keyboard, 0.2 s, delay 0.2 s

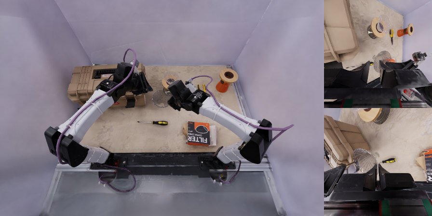R 48 660 396, -18 76 62, 75 51 -42, 4. L -70 604 443, 47 64 61, 83 -55 -7, 29. Camera 854, 0 88 48, 100 -1 0

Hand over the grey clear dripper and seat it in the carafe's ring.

R> d28 r13 w11 e4 x4 L> a29 r5 s2 k1 q9 l6 z13
